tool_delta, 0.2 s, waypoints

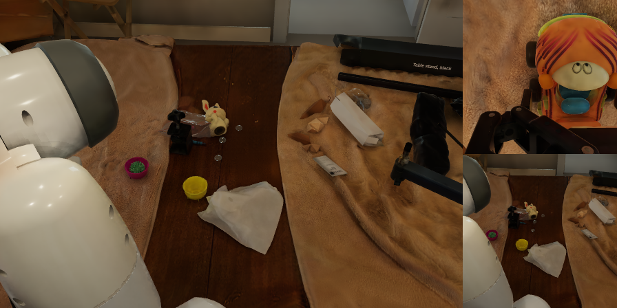R -383 845 612, 0 100 0, -87 0 49, 89. Camera 892, -1 70 71, 100 2 0

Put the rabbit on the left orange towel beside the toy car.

R500499494500500500501
